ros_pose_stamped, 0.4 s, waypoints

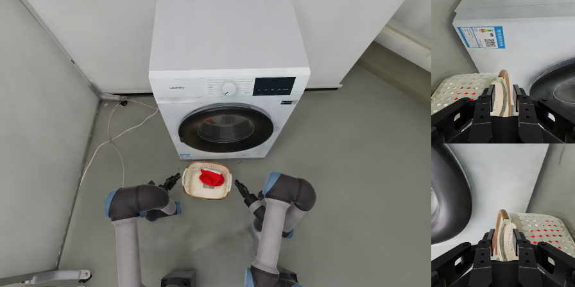R 537 -85 168, 83 53 -17, -14 -10 -98, 25. L 593 279 169, 72 -67 -18, 13 -12 98, 26. Camera 224 58 1468, 41 -1 -91, -4 -100 0
right_pose: {position: {x: 0.5374, y: -0.0851, z: 0.1676}, orientation: {x: -0.674, y: 0.365, z: -0.309, w: 0.563}}
right_gripper: {position: 0.0255}
left_pose: {position: {x: 0.5931, y: 0.2786, z: 0.1690}, orientation: {x: 0.703, y: 0.305, z: 0.255, w: 0.589}}
left_gripper: {position: 0.0256}

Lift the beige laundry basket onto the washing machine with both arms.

right_pose: {position: {x: 0.5557, y: -0.0457, z: 0.1664}, orientation: {x: -0.674, y: 0.362, z: -0.309, w: 0.565}}
left_pose: {position: {x: 0.5976, y: 0.2353, z: 0.1662}, orientation: {x: 0.704, y: 0.304, z: 0.254, w: 0.590}}
left_gripper: {position: 0.0255}
